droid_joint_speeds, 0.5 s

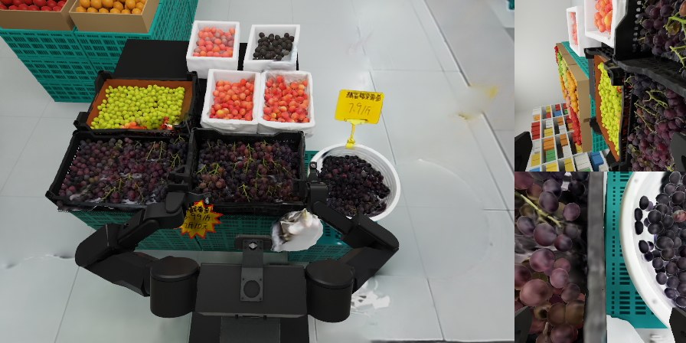R joints -40 43 54 -119 -37 -58 81, 444 -226 136, 56 0 -83, 0 -100 -1, 99. L joints 36 -56 -20 142 22 -39 -81, 367 240 316, 94 -2 -34, -34 1 -94, 99. Camera -103 1 1181, 51 -1 -86, 2 -100 2

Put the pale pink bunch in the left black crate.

[0.00, 0.00, 0.00, 0.00, 0.00, -0.01, 0.00, 0.01, 1.33, -0.14, -1.75, -0.06, -0.06, 1.42, -0.30, 0.01]
